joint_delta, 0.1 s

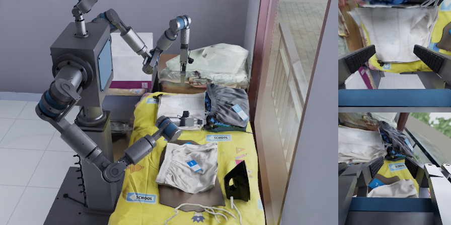R joints 141 -74 -140 -83 63 49 -38, 515 70 151, 42 75 -51, 90 -31 29, 57. L joints -124 -80 109 -115 -32 142 -38, 410 403 186, -2 -1 -100, 2 -100 1, 93. Camera 548 -1557 1318, -9 82 -56, 99 11 0

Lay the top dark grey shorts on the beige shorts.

R556428423602542417326501
